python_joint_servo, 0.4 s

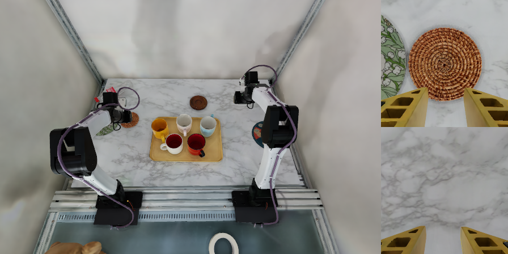R joints 2 120 94 -34 0 -1, 519 -302 79, 49 0 -87, 1 -100 1, 31. L joints 6 97 59 -22 -1 1, 404 337 72, 50 4 -86, 8 -100 0, 30. Camera -109 -6 852, 50 -1 -86, -1 -100 1
right.servo_j([0.027, 2.100, 1.640, -0.598, -0.001, -0.009])
right.gripper.move(0.031)
left.servo_j([0.101, 1.686, 1.035, -0.381, -0.010, 0.019])
left.gripper.move(0.030)

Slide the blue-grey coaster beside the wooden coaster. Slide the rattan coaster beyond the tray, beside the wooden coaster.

right.servo_j([-0.129, 2.050, 1.628, -0.607, 0.009, 0.000])
right.gripper.move(0.030)
